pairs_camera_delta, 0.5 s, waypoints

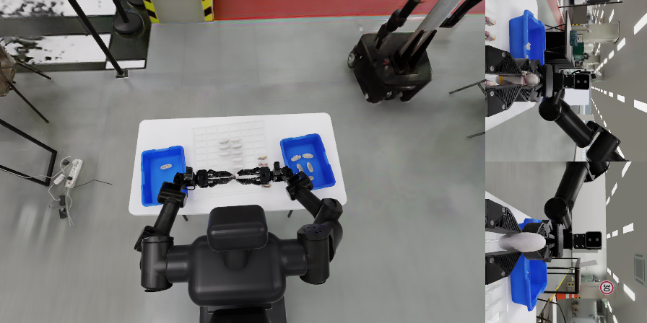R -22 79 1220, -100 5 -1, -5 -93 37, 22. L -62 76 1206, 100 -6 4, 7 93 -36, 12. Camera 1328, 0 -37 -93

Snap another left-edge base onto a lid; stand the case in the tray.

R: position x=-3 y=+5 z=-1 rotation rx=-0.1 ry=+1.5 rz=-1.3 grip=-22 | L: position x=-13 y=+3 z=-1 rotation rx=-0.5 ry=-2.2 rz=+1.3 grip=+28
